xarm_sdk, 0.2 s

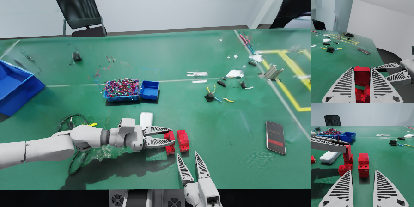R 400 -219 60, 85 14 -50, 17 -99 0, 64. L 469 -140 106, 12 -97 -23, -95 -18 26, 45. Camera 305 -114 630, 53 6 -85, 5 -100 -5
right.set_servo_cartesian([399.5, -219.2, 59.6, -179.9, -59.9, 9.5])
right.set_gripper_position(455)
left.set_servo_cartesian([469.2, -140.1, 105.7, 131.7, -69.5, -33.0])
left.set_gripper_position(317)

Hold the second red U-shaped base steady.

right.set_servo_cartesian([399.5, -205.2, 63.6, -180.1, -60.0, 9.7])
right.set_gripper_position(566)
left.set_servo_cartesian([469.2, -140.1, 105.7, 131.8, -69.5, -33.2])
left.set_gripper_position(245)
